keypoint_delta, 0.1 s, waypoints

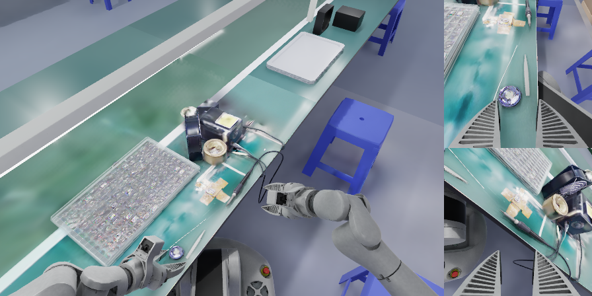R 152 837 525, -38 75 54, 13 -54 83, 54. L -147 912 348, 34 80 49, 86 -5 -51, 65. Camera 951, 0 75 66, 100 0 0

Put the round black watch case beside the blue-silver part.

R501500501499502496500498503 L500511525500501504492495508
